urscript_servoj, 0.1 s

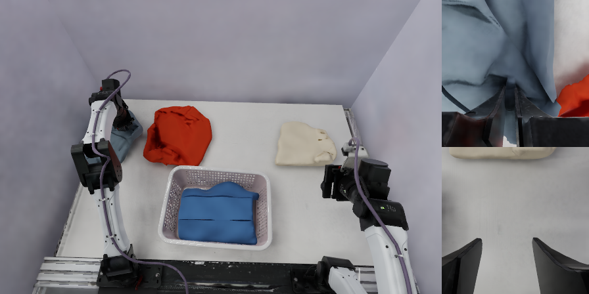R joints -6 51 51 -44 -6 -6, 251 -320 190, 73 3 -69, 4 -100 0, 56. L joints 11 140 130 -56 -6 -19, 532 419 74, 38 18 -91, 51 -86 4, 10. Camera -89 23 926, 54 1 -84, 3 -100 1
servoj([-0.1113, 0.8918, 0.8826, -0.7608, -0.0986, -0.1084]) # right
rq_move(91) # right
servoj([0.1934, 2.4354, 2.2637, -0.9781, -0.1063, -0.3329]) # left
rq_move(226) # left

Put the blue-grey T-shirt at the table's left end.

servoj([0.1855, 2.4576, 2.2366, -0.9747, -0.1272, -0.3599]) # left
rq_move(255) # left
